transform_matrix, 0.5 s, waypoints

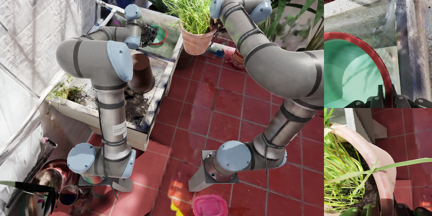R 635 -298 424, 15 33 -93, -40 -84 -36, 16. L 742 62 260, 35 -17 -92, -83 41 -39, 13. Camera -183 -19 1080, 48 0 -88, -1 -100 -1
right matrix: 0.903 -0.402 0.149 0.635 -0.429 -0.841 0.330 -0.298 -0.008 -0.362 -0.932 0.424; gripper: 0.016
left matrix: -0.441 -0.828 0.348 0.742 -0.898 0.405 -0.174 0.062 0.003 -0.389 -0.921 0.260; gripper: 0.013

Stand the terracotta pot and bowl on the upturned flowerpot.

right matrix: 0.905 -0.396 0.156 0.636 -0.426 -0.844 0.327 -0.297 0.002 -0.362 -0.932 0.425; gripper: 0.000
left matrix: -0.430 -0.839 0.334 0.617 -0.903 0.401 -0.156 0.096 -0.003 -0.368 -0.930 0.374; gripper: 0.000
